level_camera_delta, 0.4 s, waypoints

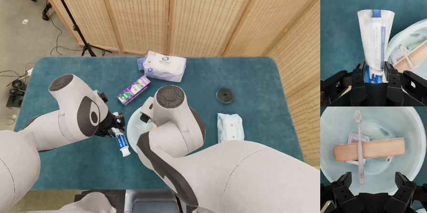R 23 718 178, -1 100 0, 50 1 86, 79. L -176 720 169, 25 95 -18, 88 -15 44, 34. Camera 859, 0 93 36, 100 0 0

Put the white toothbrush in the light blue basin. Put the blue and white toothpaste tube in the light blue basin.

R576479493499498500506 L574499516497491503466
